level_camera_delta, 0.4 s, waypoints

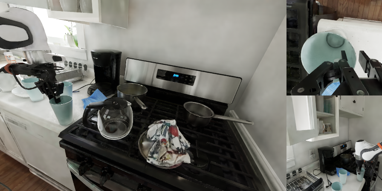R -384 305 483, 12 99 -3, -96 12 24, 28. Camera 423, 5 44 90, 99 -11 0

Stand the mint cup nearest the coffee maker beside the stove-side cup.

R467438552501508501499
